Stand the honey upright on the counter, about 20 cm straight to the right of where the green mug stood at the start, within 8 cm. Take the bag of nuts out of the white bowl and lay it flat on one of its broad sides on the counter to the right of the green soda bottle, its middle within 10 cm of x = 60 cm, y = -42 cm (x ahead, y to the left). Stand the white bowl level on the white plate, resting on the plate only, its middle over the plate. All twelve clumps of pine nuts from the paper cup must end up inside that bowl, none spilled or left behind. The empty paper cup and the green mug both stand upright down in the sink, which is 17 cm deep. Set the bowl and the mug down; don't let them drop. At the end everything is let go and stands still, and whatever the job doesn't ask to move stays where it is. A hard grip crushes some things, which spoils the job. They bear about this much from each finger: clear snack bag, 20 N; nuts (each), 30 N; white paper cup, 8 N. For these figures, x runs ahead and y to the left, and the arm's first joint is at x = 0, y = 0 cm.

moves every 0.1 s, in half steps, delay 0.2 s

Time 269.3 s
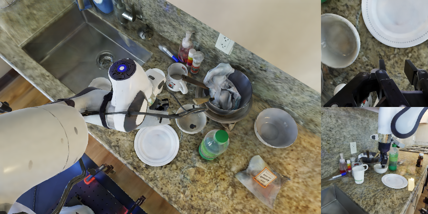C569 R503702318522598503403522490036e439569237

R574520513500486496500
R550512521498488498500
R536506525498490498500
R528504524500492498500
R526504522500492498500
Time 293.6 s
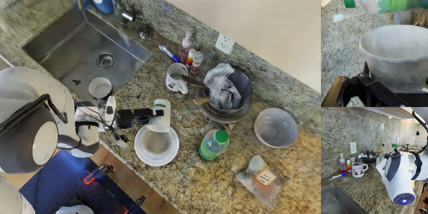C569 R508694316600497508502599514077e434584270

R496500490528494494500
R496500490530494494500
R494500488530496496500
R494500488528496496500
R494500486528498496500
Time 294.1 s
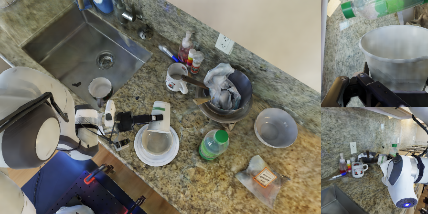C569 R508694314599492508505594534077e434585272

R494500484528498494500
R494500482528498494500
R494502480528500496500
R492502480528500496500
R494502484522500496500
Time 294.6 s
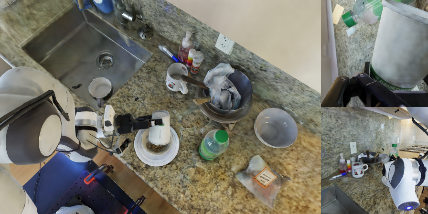C569 R508693311599487507507585552077e434587274

R494502488516500498500
R496504492508500498500
R496504494
R496504496
R496504496
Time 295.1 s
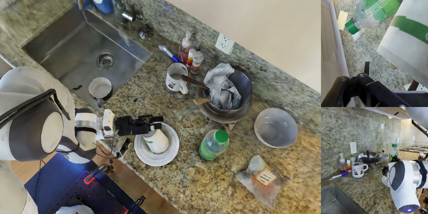C569 R507693310599485506509579561077e433588275

R496504498
R496504498
R498504498
hold
hold
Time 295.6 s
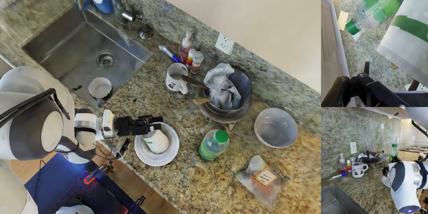C569 R507693309599485506509579561077e433588275

hold
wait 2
R502498508492500502500
R502498516482500504500
R502496528464500505500
R503494542450500509500
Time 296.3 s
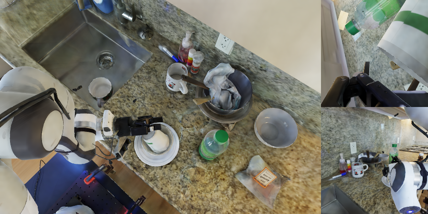C569 R507693309599485506509580559077e433588275

R503494558436498513500
R505490568428498515500
R501488576424494513500
R495488582422492511500
R481494594422486509500
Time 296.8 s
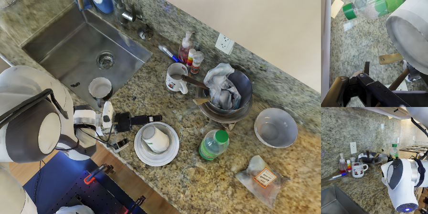C569 R506694317599491509506596527077e433586273

R467498604422480505500
R454502613424474503500
R446504619424472501500
R444504621424470499500
R446504623424470499500
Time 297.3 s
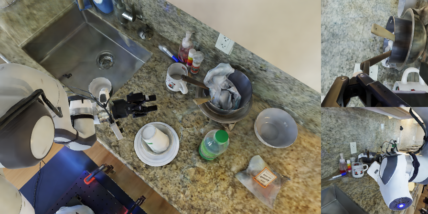C569 R499694333598500521504598481077e431584271

R446506625424470499500
R446508627424470499500
R444512633424468499500
R444518639426468497500
R442528651426468497500
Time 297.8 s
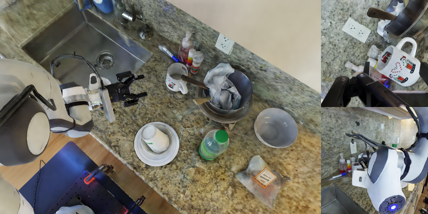C569 R488696354593512534511579440077e429585272

R442538659426468497500
R442552669426470497500
R444562675428472497500
R443570681430474497500
R445576685432474497500
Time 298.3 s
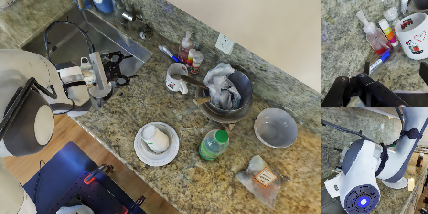C569 R475701380586528542526546415077e429591278

R447588683436476497500
R451600679440476497500
R462630655450480499500
R472654634460482499500
R487676600474488500500
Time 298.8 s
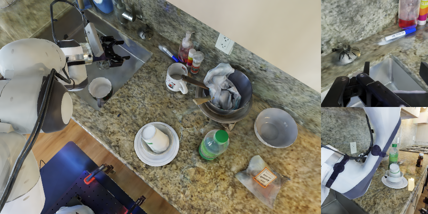C569 R464714407581543539539510408077e429610291

R497686574486492500500
R503668554494494500500
R505644546498494500500
R507606544500494498500
R507576544502492498500
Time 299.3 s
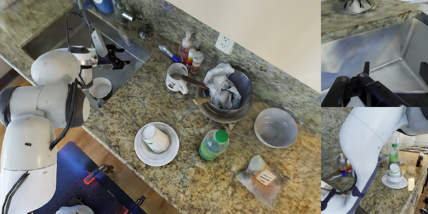C569 R461747415580548536541500409077e427637301

R505560542502492498500
R505554540502492498500
R505546536502492496500
R506542532500492496500
R506526530500492498500
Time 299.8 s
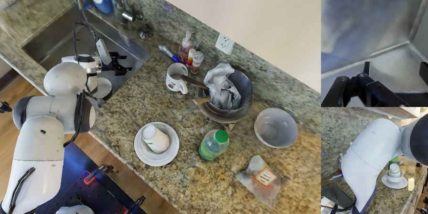C569 R462761416580548536541500409077e426654302

R506512528500492498500
R506500528500492498500
R506494526500492498500
R504492524500492498511
R504494522500492498511
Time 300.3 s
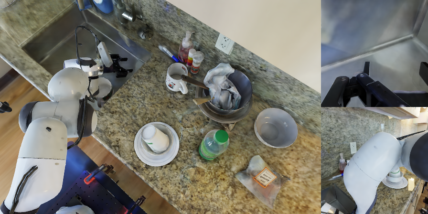C569 R462765417580547536541500409077e426661301

R504496518500494500508
R504498510
R502500504
hold
hold
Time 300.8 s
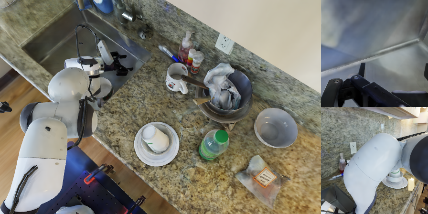C569 R462764420579547539545500410088e426661301

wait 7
R486492488498500502500
R474486478496500506500
R460476469494500510500
R453464461494502512500
R449448457494502514500
R447440455494502514500
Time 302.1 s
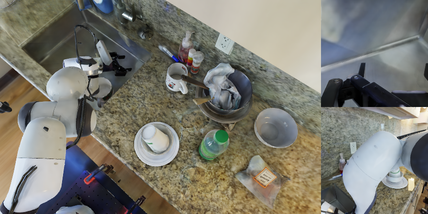C569 R458763419578550539545499411088e425657301

R451420453494502514500
R455406453494502514500
R465374455496502512500
R477348458496502510500
R489332460496500506500
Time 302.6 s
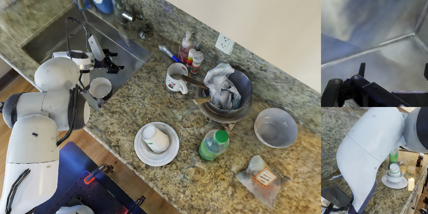C569 R450751417574556537544501410088e425640301

R497324460494500504500
R501344458494500502500
R501368458494500500500
R501406458494500500500
R501436458494500498500
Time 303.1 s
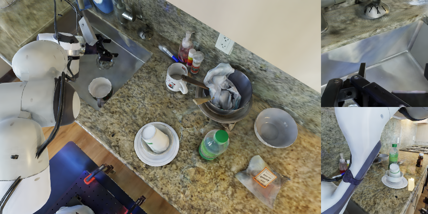C569 R448722417572558537544503410088e426620297

R501464462494500498500
R500482466
R500488470
R502490474
R502488476
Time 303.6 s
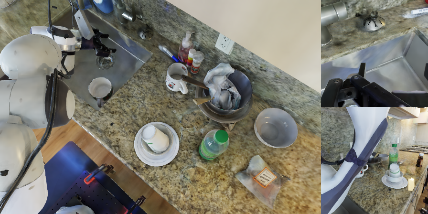C569 R448716415572559537545502411088e426612294

R502486478
R500486480
R500488486
R500492492
hold
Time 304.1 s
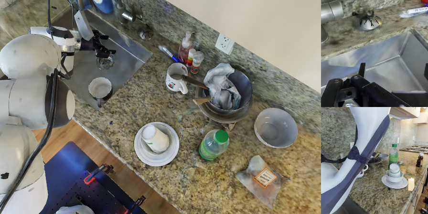C569 R448715412572559536544500410088e427611293

hold
R502504504
R502504506
R500502506
R500502506
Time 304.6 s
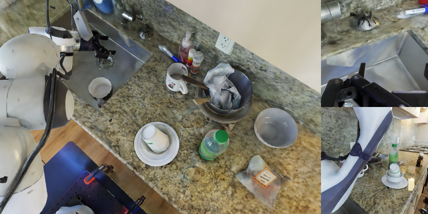C569 R448714411572559535544499410088e427609292

R500502506
R500502506
R500502506
R500502506
R506492484502510504500
R515482462502518508500
R527464420504536516500
R536444384504548522500
R542426351506560528500
R546414327508568532500
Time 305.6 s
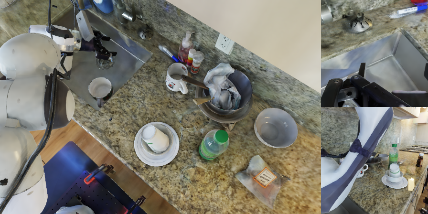C569 R452712405574562527533501406088e429605289

R549414315509576536500
R551418309513582540500
R547430317515584542500
R544440327519586544500
R540452341521586544500
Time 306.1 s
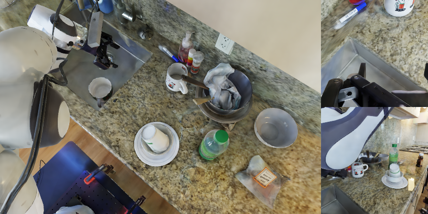C569 R462698378563578498487508401088e434589276

R534462354523586546500
R530468366525586546500
R528470376527586546500
R530470380527586544500
R532470384529586542500
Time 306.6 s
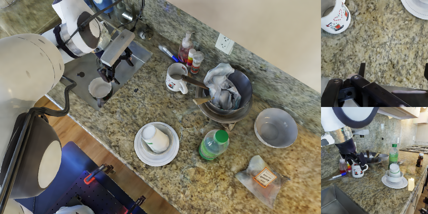C569 R471691352530593480436505423088e438577258

R536470386527588540500
R536472388525588540500
R540474391523590538500
R541478397522590534500
R545484399518592532500
